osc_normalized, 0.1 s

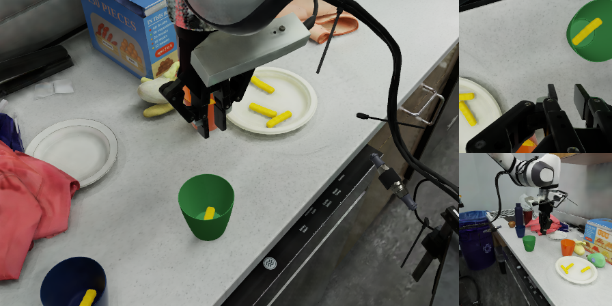R 583 46 130, -6 8 -99, 46 89 4, 25. Camera 338 438 612, 31 -57 -76, -88 -48 0

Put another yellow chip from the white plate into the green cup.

[0.004, -0.148, -0.051, 0.007, 0.001, 0.080, 0.45]
